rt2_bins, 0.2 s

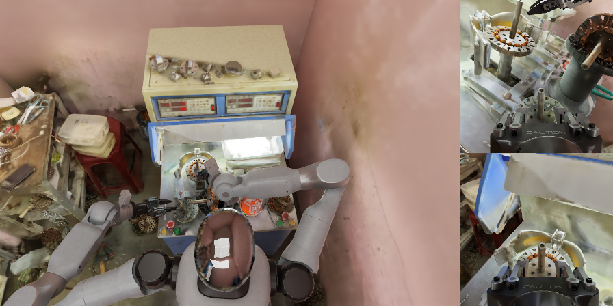R 454 140 200, 61 43 -67, 57 -82 0, 44. L 303 251 107, 38 -74 -56, -73 -61 31, 43. Camera -107 -6 1263, 52 2 -86, 6 -100 2

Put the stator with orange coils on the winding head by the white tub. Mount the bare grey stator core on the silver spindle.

0 132 130 125 128 128 128 148 130 124 125 128 128 128 148
